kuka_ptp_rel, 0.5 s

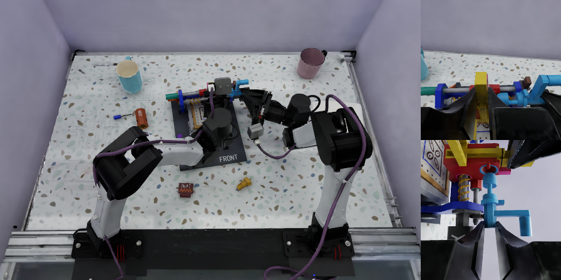R joints 9 117 47 71 -60 -90, 441 -97 142, 35 94 0, -1 0 100, 18. L joints -53 115 66 53 -61 4, 420 3 185, 99 15 3, 15 -99 -1, 14. Camera -168 10 949, 48 0 -88, -1 -100 0

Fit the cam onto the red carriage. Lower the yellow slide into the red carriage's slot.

R: GRIP(0.0)
L: PTP_REL {A1 -0.30, A2 -0.18, A3 -0.51, A4 0.18, A5 -0.27, A6 0.07}
L: GRIP(0.0)
